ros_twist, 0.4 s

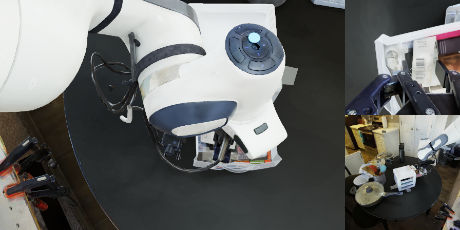R 540 -118 140, -1 0 -100, 66 75 -1, 43. Camera 344 -279 916, 16 30 -94, 88 -48 0

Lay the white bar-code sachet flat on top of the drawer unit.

twist: {linear: {x: -0.001, y: 0.000, z: 0.000}, angular: {x: 0.00, y: 0.00, z: 0.00}}
gripper: {position: 0.044}
